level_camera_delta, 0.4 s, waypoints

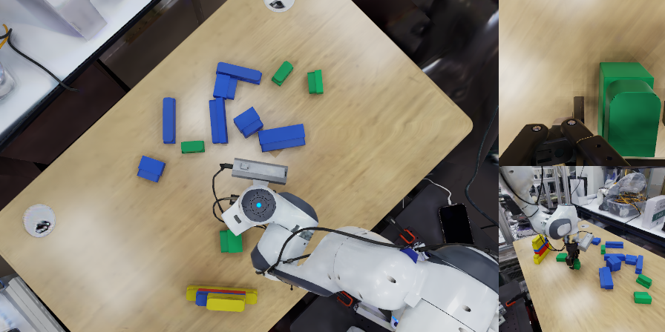R 23 1313 -11, 1 100 0, 99 -1 -16, 61. Camera 1339, 0 100 7, 100 0 0

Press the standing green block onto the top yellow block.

R499501500500501500499
